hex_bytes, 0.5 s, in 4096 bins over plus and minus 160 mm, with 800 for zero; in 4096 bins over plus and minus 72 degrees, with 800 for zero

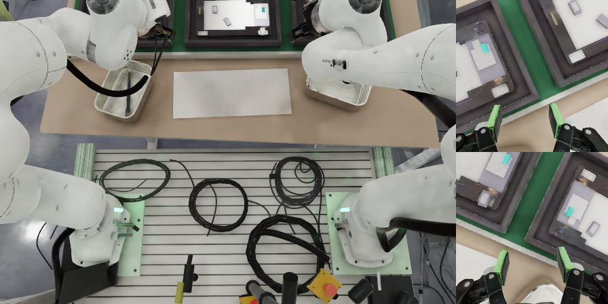R 222 854 650, -14 89 44, 89 -8 45, 61. L -205 865 650, 13 90 42, 92 5 -38, 60. Camera 973, 0 95 31, 100 0 0

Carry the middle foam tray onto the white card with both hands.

B4B7AEA7C774719A9DB29BA791EA3388B7255D1B53
